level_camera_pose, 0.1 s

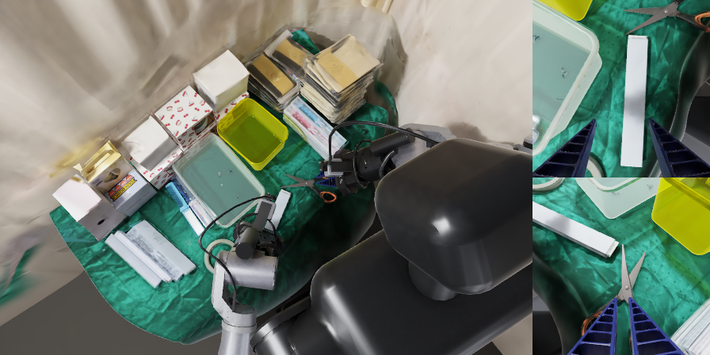R 148 1083 272, -69 72 -7, -12 -2 99, 15. L -10 1070 135, 13 88 45, 95 2 -32, 61. Camera 1145, 0 97 25, 100 0 0
R537771318431572493488498599015 L497767284513588545595502468061

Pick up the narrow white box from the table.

R531773317435574484475499597003 L502774284516590540592500462060
